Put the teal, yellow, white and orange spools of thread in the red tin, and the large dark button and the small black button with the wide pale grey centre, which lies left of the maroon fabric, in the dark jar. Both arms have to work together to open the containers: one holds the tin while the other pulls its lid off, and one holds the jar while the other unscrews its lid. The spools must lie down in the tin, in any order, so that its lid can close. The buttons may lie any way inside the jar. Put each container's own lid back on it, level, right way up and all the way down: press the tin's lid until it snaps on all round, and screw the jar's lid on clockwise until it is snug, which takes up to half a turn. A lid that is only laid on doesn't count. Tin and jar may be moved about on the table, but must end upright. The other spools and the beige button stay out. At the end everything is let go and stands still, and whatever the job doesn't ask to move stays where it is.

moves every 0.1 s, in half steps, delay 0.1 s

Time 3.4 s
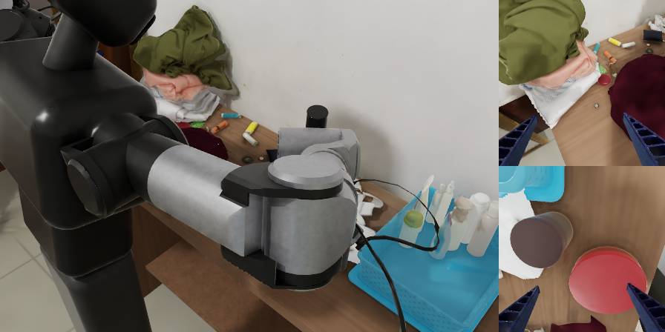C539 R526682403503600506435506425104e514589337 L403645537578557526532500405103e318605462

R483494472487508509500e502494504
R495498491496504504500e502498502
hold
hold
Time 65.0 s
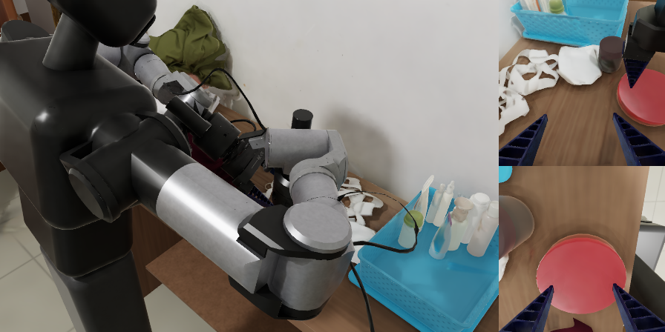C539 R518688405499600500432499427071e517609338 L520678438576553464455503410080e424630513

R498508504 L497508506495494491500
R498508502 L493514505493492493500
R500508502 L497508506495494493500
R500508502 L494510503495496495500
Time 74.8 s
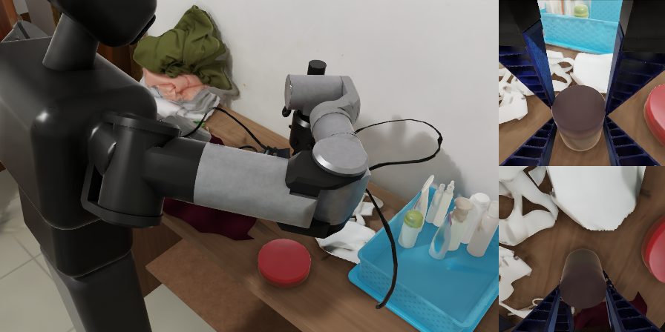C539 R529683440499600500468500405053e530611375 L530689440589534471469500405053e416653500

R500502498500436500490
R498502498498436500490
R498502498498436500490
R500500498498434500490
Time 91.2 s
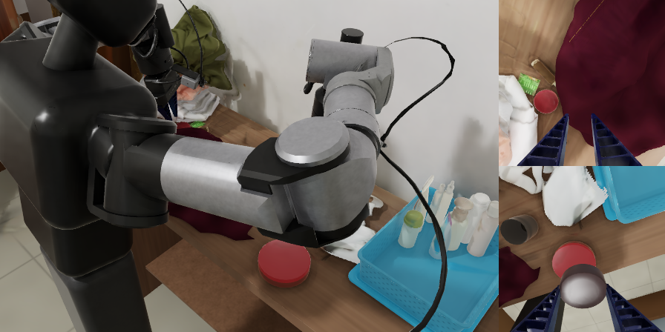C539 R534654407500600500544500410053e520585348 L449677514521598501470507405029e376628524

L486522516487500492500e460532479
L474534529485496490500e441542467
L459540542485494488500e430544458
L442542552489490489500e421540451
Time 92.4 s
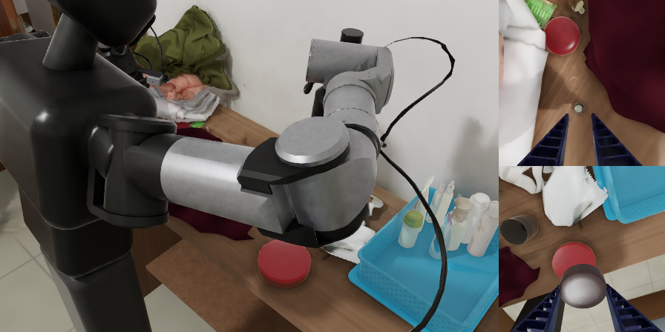C539 R534654407500600500544500410053e520585348 L426691533533594492478500403029e351639508

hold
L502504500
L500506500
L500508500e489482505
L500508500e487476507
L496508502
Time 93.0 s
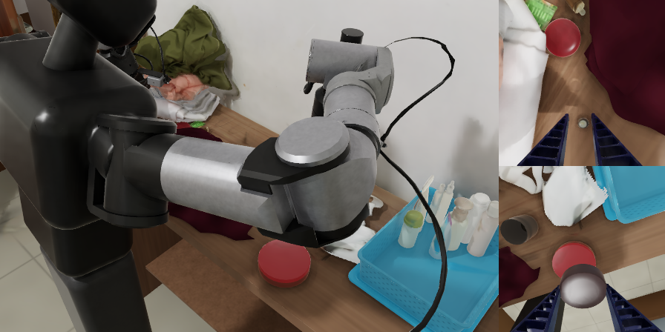C539 R534654407500600500544500410053e520585348 L427692533533594493478500403029e350638508

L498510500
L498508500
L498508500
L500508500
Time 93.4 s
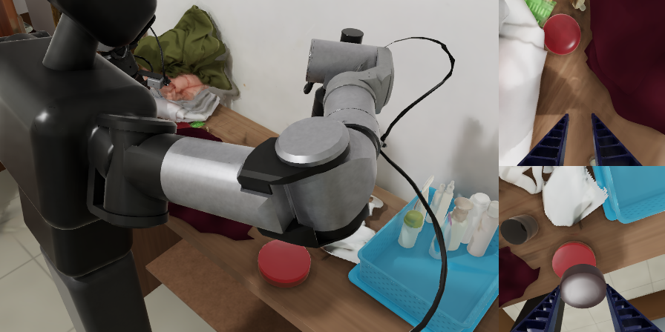C539 R534654407500600500544500410053e520585348 L426694533533594492478500403029e349637508

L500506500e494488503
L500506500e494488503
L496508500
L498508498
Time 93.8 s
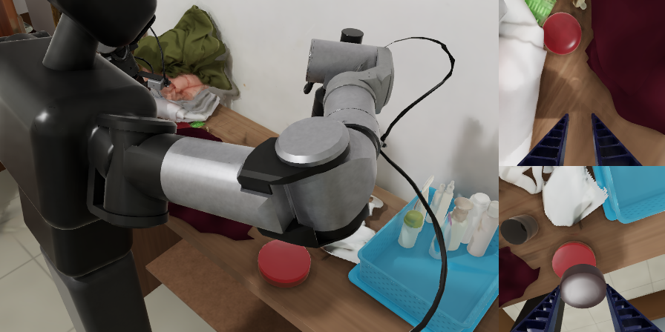C539 R534654407500600500544500410053e520585348 L426695533533594492478500403029e349636509

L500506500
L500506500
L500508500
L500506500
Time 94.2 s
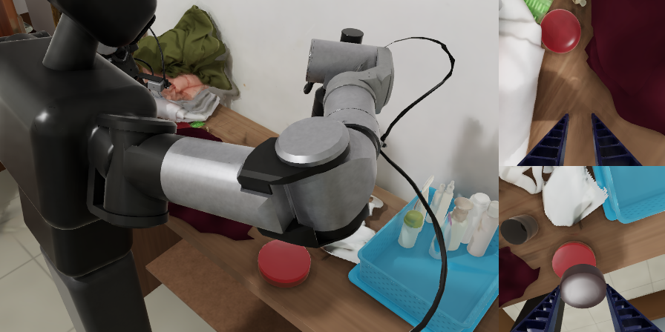C539 R534654407500600500544500410053e520585348 L427696533533594492478500403029e348636508

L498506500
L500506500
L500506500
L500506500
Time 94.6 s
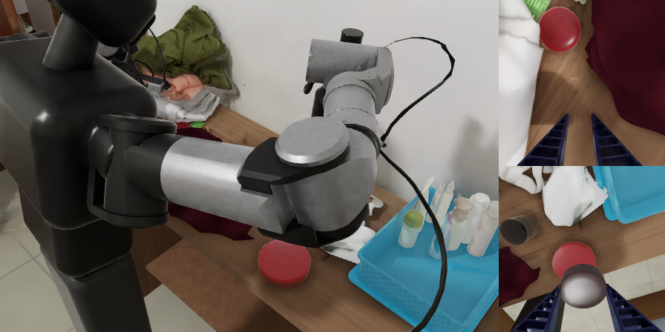C539 R534654407500600500544500410053e520585348 L426697533533594492478500402029e349637508

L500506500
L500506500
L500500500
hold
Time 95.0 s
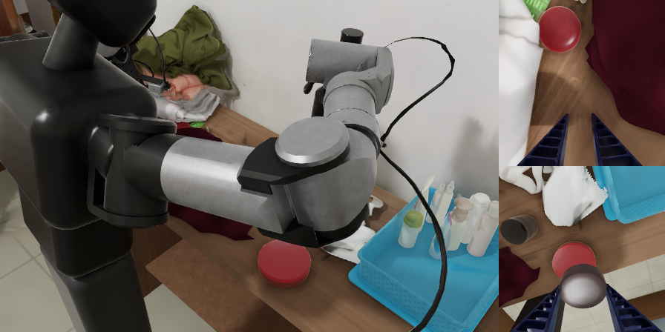C539 R534654407500600500544500410053e520585348 L426697533533594492478500403029e349637508

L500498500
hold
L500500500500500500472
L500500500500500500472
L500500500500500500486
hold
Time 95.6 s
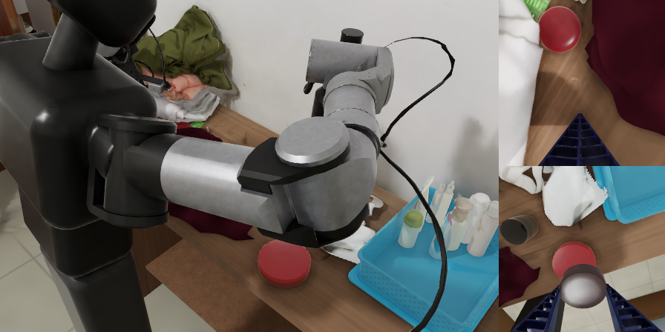C539 R534654407500600500544500410053e520585348 L426697533533594492478500403000e348636508

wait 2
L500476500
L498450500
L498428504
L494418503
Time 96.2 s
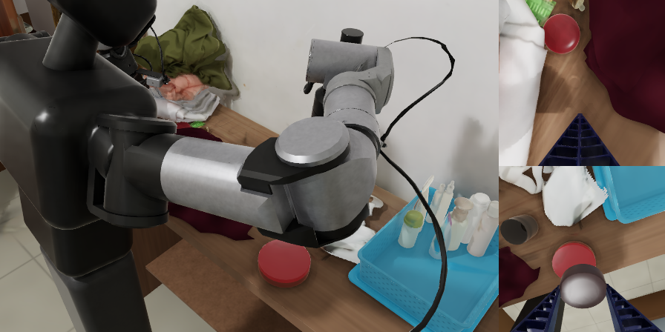C539 R534654407500600500544500410053e520585348 L426689533533594491478499402000e348632510

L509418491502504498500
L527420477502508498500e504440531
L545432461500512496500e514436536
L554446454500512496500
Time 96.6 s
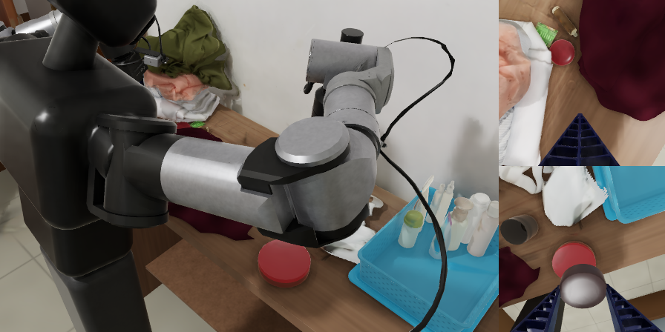C539 R534654407500600500544500410053e520585348 L430672528534594490474499403000e349624515

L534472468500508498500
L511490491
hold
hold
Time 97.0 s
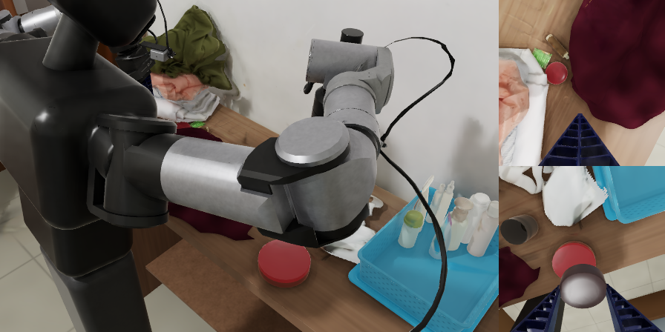C539 R534654407500600500544500410053e520585348 L435669524535593489471500404000e352620518

hold
L500500500500500500528
L500500500500500500528
L500500500500500500519
hold
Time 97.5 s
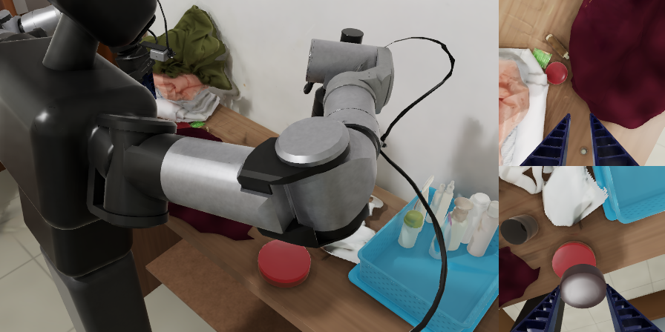C539 R534654407500600500544500410053e520585348 L435669524535593489471500404027e352620518

hold
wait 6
L487516507502500502500e495510493
L455552523505498509500e483538476
L411590534506494517500e467564452
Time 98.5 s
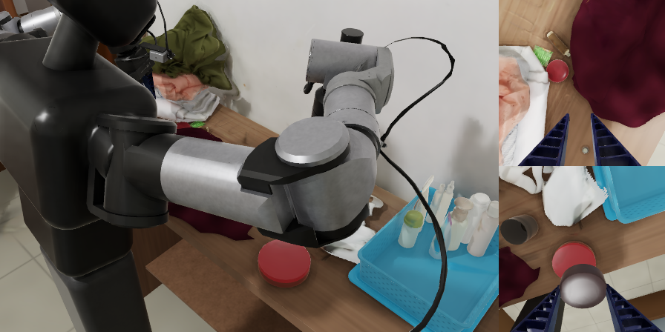C539 R534654407500600500544500410053e520585348 L432671526533594491470501404028e351622516

L377606532503488523500e455570434
L371598519501486524500e456558430
L403566507500490518500e470534448
L458526499499494508500e486512478
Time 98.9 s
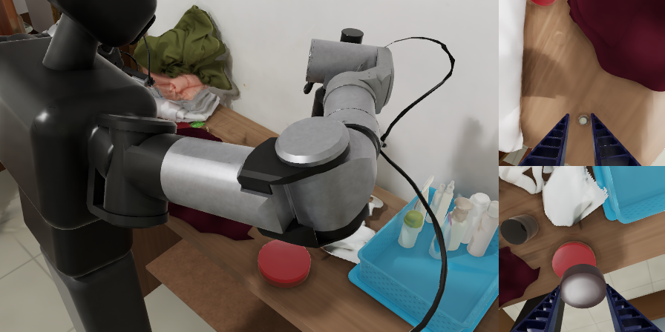C539 R534654407500600500544500410053e520585348 L410691532519598496476501403028e344634505

L490504501
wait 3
L498502502
L496506502
L496508502e485466506
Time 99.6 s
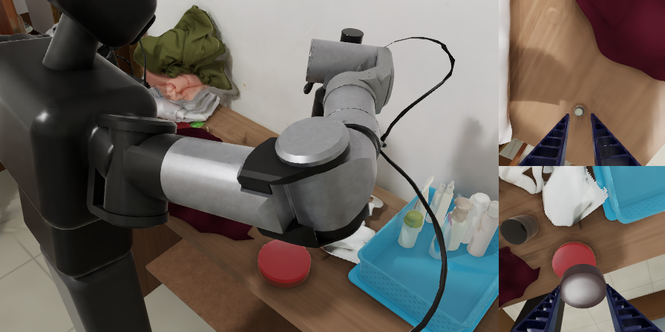C539 R534654407500600500544500410053e520585348 L406693532517599496478500402028e342635503

L496506502e481456510
L490508501
L494508499
L496508502e493478505
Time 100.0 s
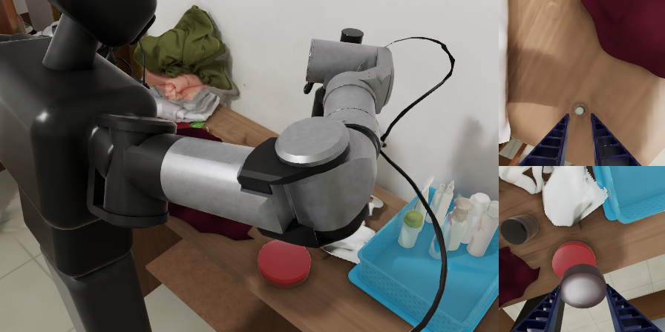C539 R534654407500600500544500410053e520585348 L405694532517599496478500402028e339629504

L496508502e491474505
L494508499
L498508498
L500510500
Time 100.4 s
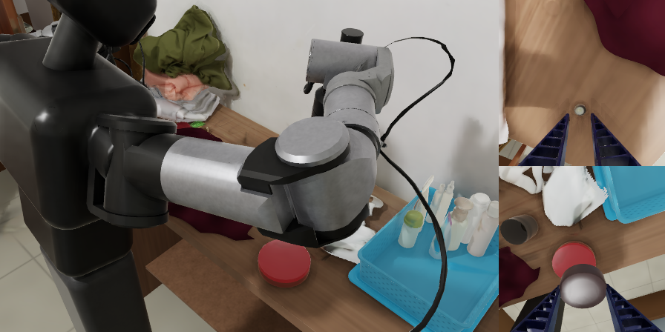C539 R534654407500600500544500410053e520585348 L405695533517599496478500402028e339627504

L500508500
L500506500e498490504
L500506500e498490504
L498506498
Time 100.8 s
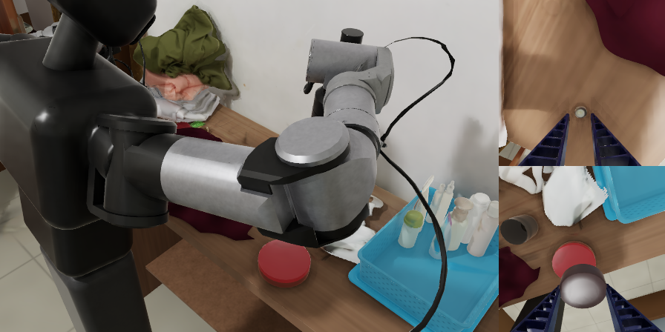C539 R534654407500600500544500410053e520585348 L405696533517599496478500402028e338626504

L500506500
L500508502
L502506502
L502504500
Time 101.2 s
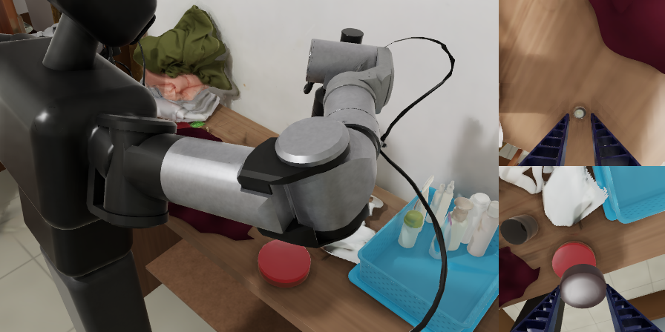C539 R534654407500600500544500410053e520585348 L404697533516599496479500402028e338626504

L502506500
L502508500
L500500500
hold
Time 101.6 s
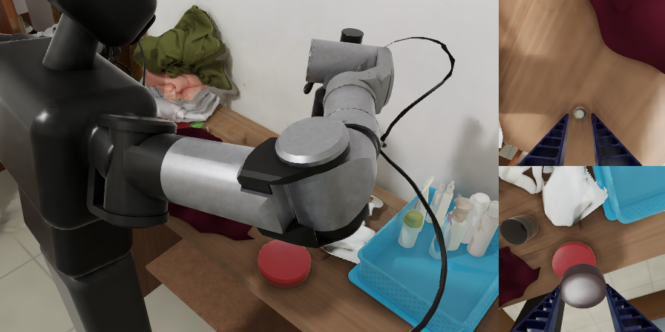C539 R534654407500600500544500410053e520585348 L405697533516599496478500402029e338626504

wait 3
L504502498
L508502499
L506502499498502500472
L502502498498502500472
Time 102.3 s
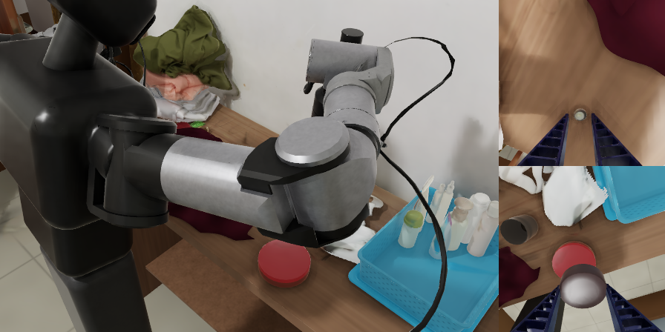C539 R534654407500600500544500410053e520585348 L406697532517598496478499403015e339626505

L500502502500500500486
L498502502500500500488
L498502500500500500488
L498502500500498500488
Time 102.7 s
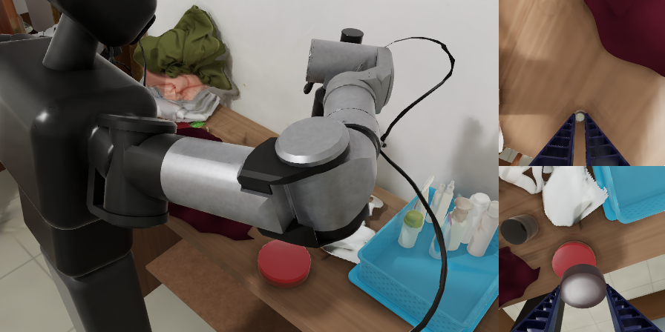C539 R534654407500600500544500410053e520585348 L406697532517598495477500403013e339626505

L498476500
L498452500
L498426504
L496414504
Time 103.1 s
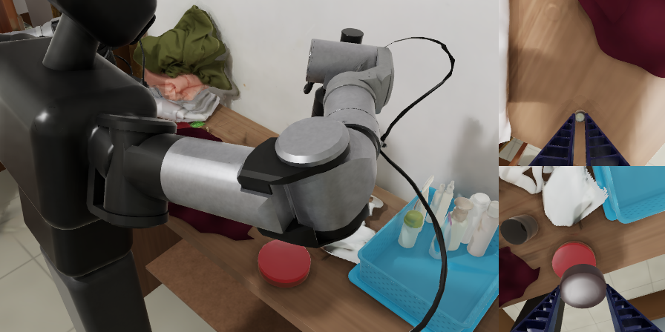C539 R534654407500600500544500410053e520585348 L405691532517598495478499402013e338623506

L517414490500504496490e498446516
L537422474499508490490e500450516
L551436462498510486490
L562444455496510481490
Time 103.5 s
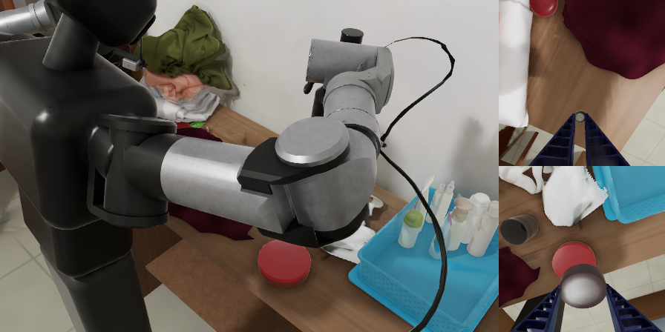C539 R534654407500600500544500410053e520585348 L410674528522597493475498403013e338615509

L539466474499508488490
L512488497e502486504
Le498486502
hold
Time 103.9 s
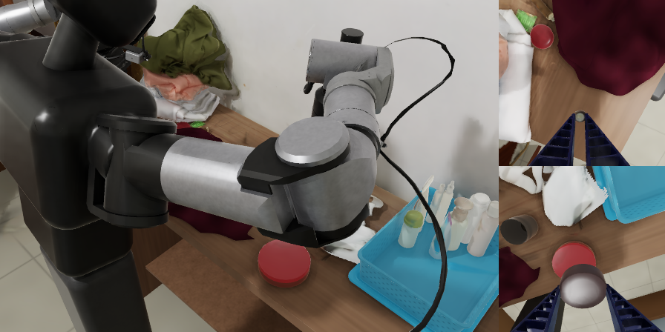C539 R534654407500600500544500410053e520585348 L417668523528595491471499404013e339614510

hold
hold
L504500500498498500490e502502500
L512502501496494496490e504510502
L524506505495490491490e508524503
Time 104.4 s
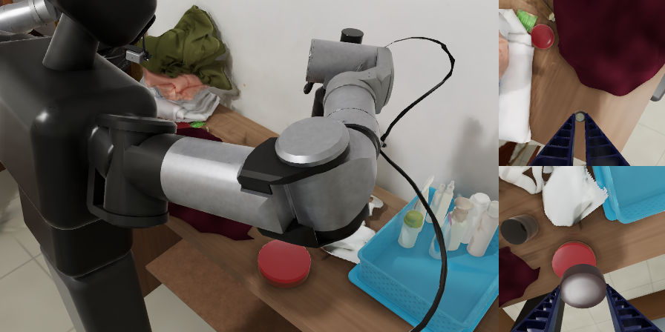C539 R534654407500600500544500410053e520585348 L417669524529595490472499404013e340614510

L540510507491486489490e515536506
L554512506486484484490e525546509
L570514504482482482490e533556510
L585518498478480481490e547562513
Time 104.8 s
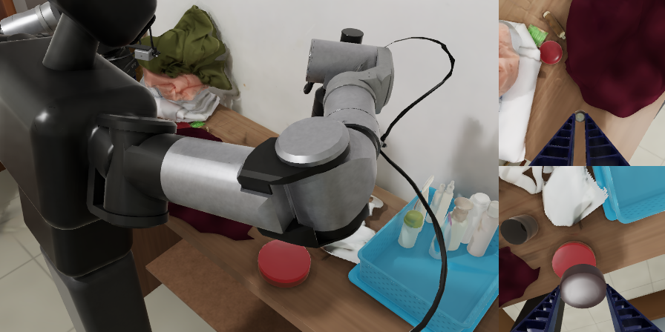C539 R534654407500600500544500410053e520585348 L428671525540590485484491402013e345624512

L600518489476484481490e561566515
L615518477474486483490e577566517
L631516463472490485490e594560519
L643512446471496489490e611552519
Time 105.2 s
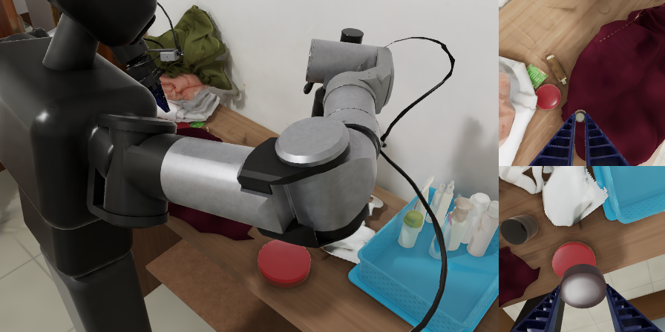C539 R534654407500600500544500410053e520585348 L448675521552582475492476403013e358635514

L651506427473502493490e625542517
L654500407476508495490e638528512
L652496391482512500490e645514503
L641492375489516505490e650498495
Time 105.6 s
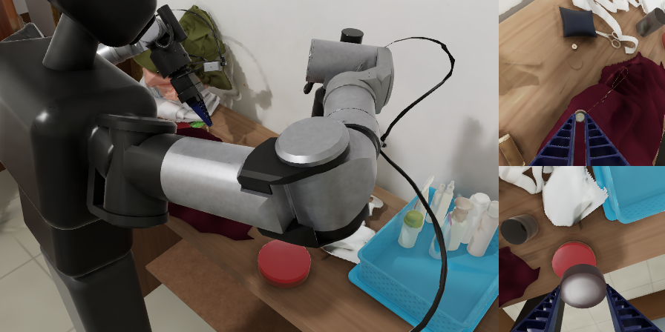C539 R534654407500600500544500410053e520585348 L483676501554572457488456411013e388643516

L631490364497518508490e651480485
L613490360505520511490e646466477
L595494362513520512490e639454466
L579498370521520508490e626446456
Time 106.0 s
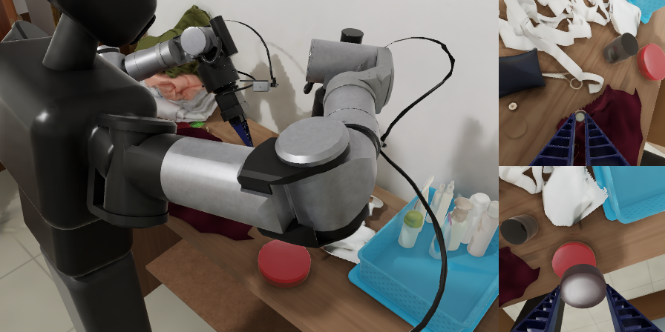C539 R534654407500600500544500410053e520585348 L505675475544576452481456412013e414639513

L564502385527518507490e613440449
L550506401532514506490e597436443
L539508420534512504490e583438441
L533510437534512502490e569442440
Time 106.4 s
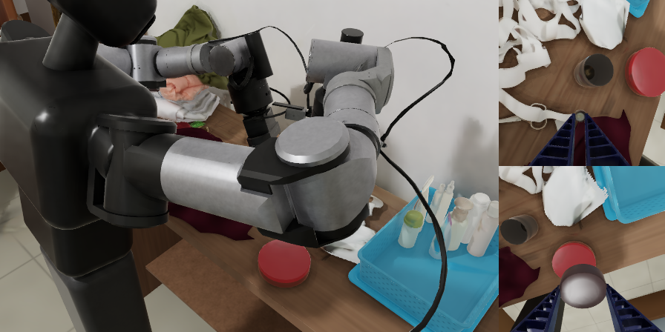C539 R534654407500600500544500410053e520585348 L518676450534588466471475408013e438626501

L530508453532508498490e555448444
L526506469529504495490e540456450
L520504480525504497490e529466459
L515502490519502496490e520474468
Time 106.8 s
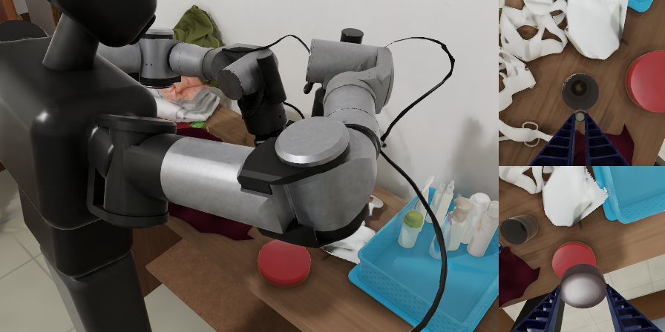C539 R534654407500600500544500410053e520585348 L523677442534592481467492406013e448618491

L509500495510502497490e510484483
L504500498e505494493
hold
hold
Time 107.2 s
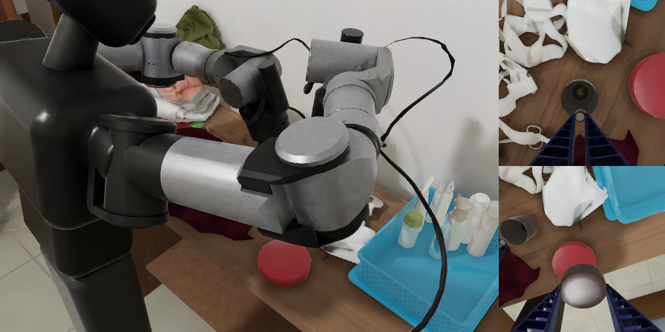C539 R534654407500600500544500410053e520585348 L524678441535593486466499406013e450615487

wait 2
L508508499
L517518496
L517522494
L510514497
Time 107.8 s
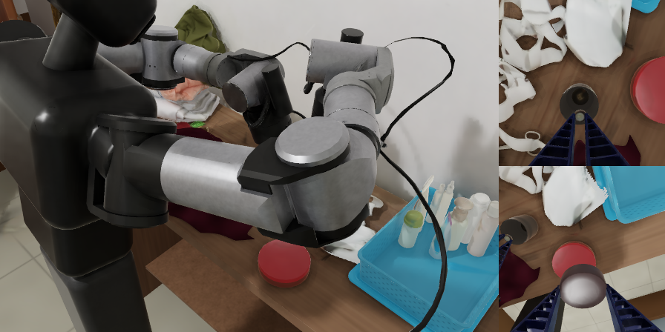C539 R534654407500600500544500410053e520585348 L526680440535593486466499406013e451615486

L508516499e505486493
L510524499e505486491
L512524503
L504514500502498500514
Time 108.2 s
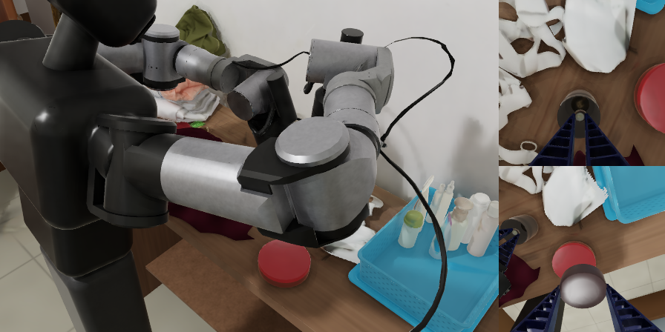C539 R534654407500600500544500410053e520585348 L529684440535593486466499406013e452614484

L500504500500498500506
hold
hold
hold
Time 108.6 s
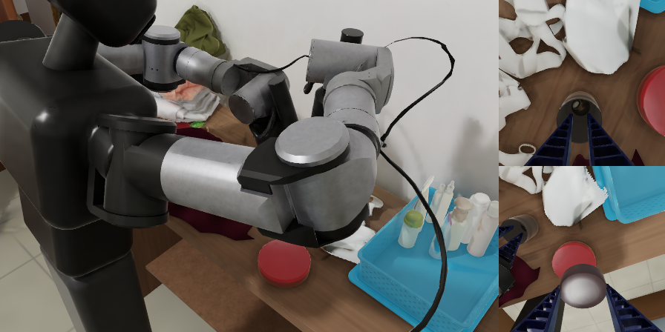C539 R534654407500600500544500410053e520585348 L529685440535593487466499406019e452615483

hold
hold
L492482503
L485462504
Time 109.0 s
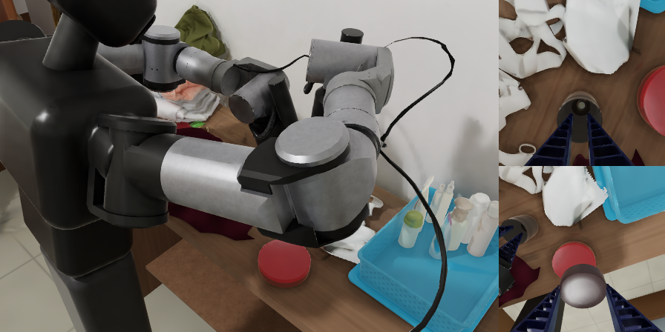C539 R534654407500600500544500410053e520585348 L528684440535593487467499406019e452614484

L485464504
L486476502
L481480506499494490540e483476542
L481476506495486477540e473478563
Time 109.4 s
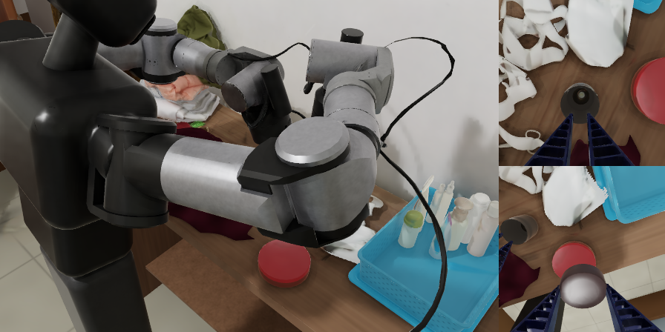C539 R534654407500600500544500410053e520585348 L525678441539591487470499405033e449611490

L477476505495486473540
L472480501495486473528
L472480501495486473515
L472482499493486475505
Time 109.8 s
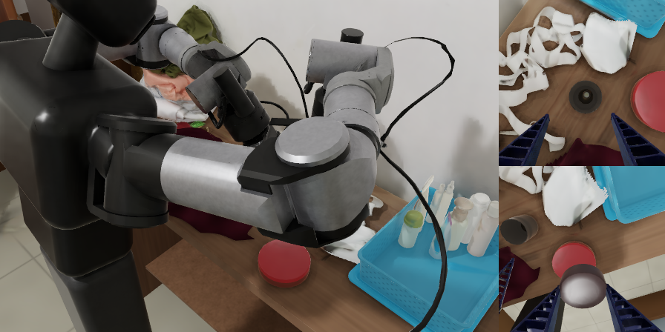C539 R534654407500600500544500410053e520585348 L522673443557582490482500402077e444610500

L480492500495492487500
L488502497
hold
hold
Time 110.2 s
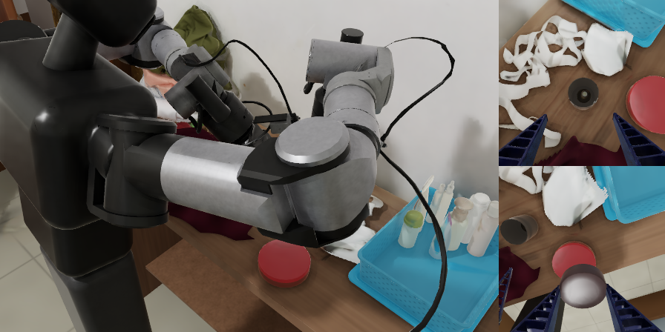C539 R534654407500600500544500410053e520585348 L519671443563577490486499401080e441612504

hold
L502502502500500498500e498504502
L508506499497502494500e493518505
L515514496493504489500e482538512
L521520496490506485500e474556515
L521522496486508480500e462568518
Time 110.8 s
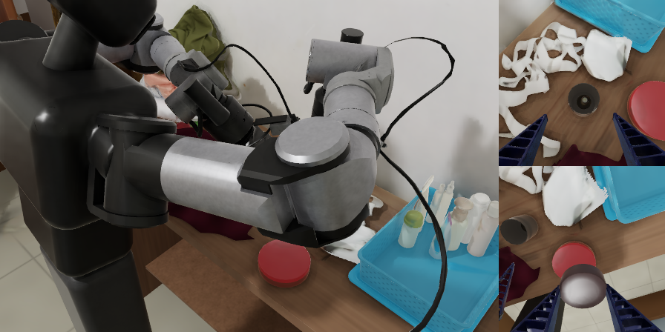C539 R534654407500600500544500410053e520585348 L522672443568572487484497401080e438617505

L516524500487508476500e452576517
L510526501489508475500e444582512
L502526500491508475500e439584507
L494524501493506473500e434580500
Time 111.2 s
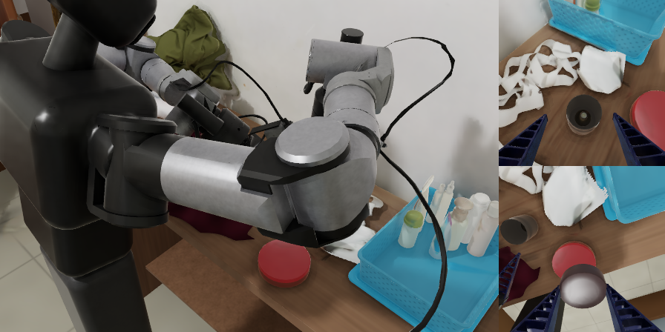C539 R534654407500600500544500410053e520585348 L526677443580554476476493403080e427634508

L486524502497506475500e430574496
L478524501499506478500e430566492
L478518501498504480500e435556490
L476518499502504484500e445544490
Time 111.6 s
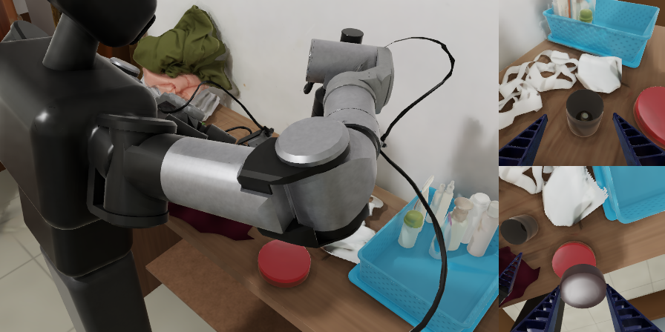C539 R534654407500600500544500410053e520585348 L523681443588539472471497404080e414648507

L480512498501504488500e459530491
L486506498501502494500e474518495
L494502499e488508497
hold
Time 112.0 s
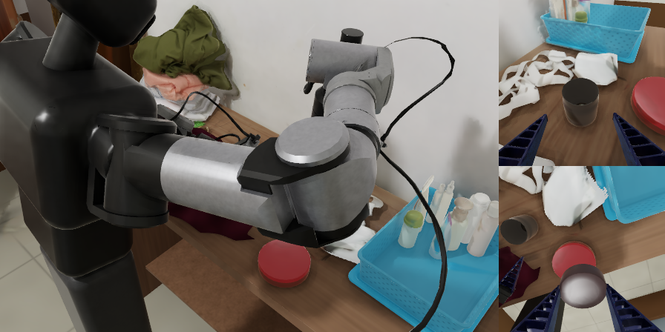C539 R534654407500600500544500410053e520585348 L520683443589535471469499405080e407653505

hold
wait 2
L515506496e511500493
L542522487e535504480
L560536483e552502468
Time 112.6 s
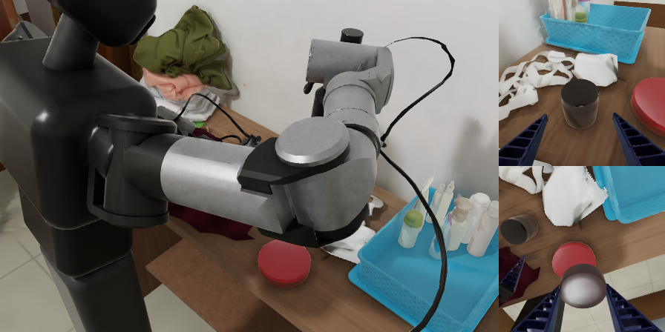C539 R534654407500600500544500410053e520585348 L522684442589534471469499405080e409653504

L550532488e541502473
L523516497e519500488
L506504501
hold
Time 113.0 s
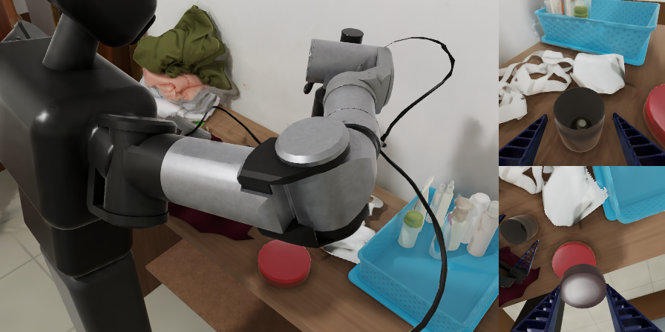C539 R534654407500600500544500410053e520585348 L530689440589534471470499405080e415654500

hold
hold
L502500500500500500460
L500500500500500500460
L500500500500500500460
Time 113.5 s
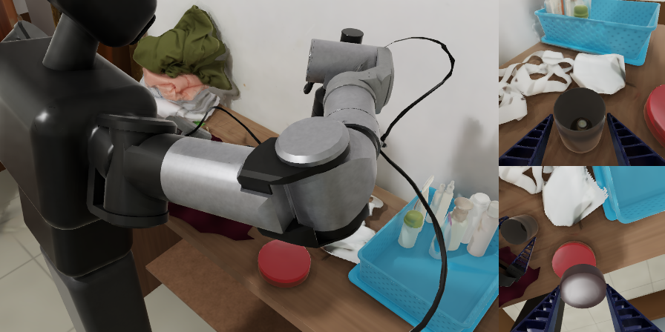C539 R534654407500600500544500410053e520585348 L530689440589534471469499405053e415654500

L500500500500500500460
L500500500500500500460
L500500500500500500460
hold
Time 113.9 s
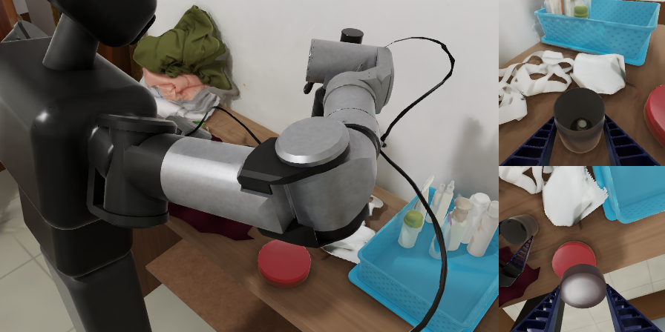C539 R534654407500600500544500410053e521585349 L530689440589534471469499405053e416654500

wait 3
R500510516e509508513
R499540556502502502490e529526546
R494572602504504504490e543542583
R483590627e543546612
R475592626498498500490e534540625
